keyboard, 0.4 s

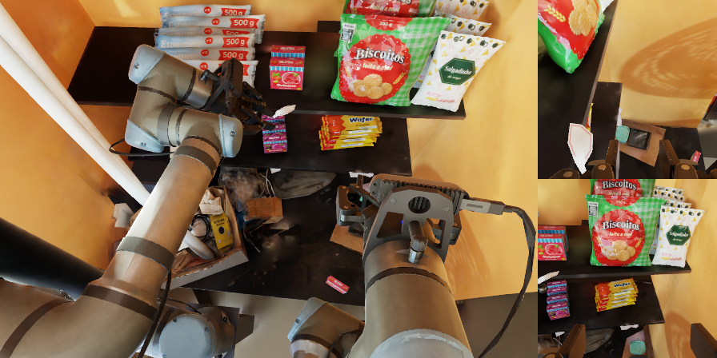R 162 438 177, 24 58 78, 97 -11 -22, 88. L -31 641 437, 77 64 -1, -1 0 -100, 37. Camera 1462, -5 92 40, 100 5 0

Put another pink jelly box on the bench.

L> a19 r36 w94 x1
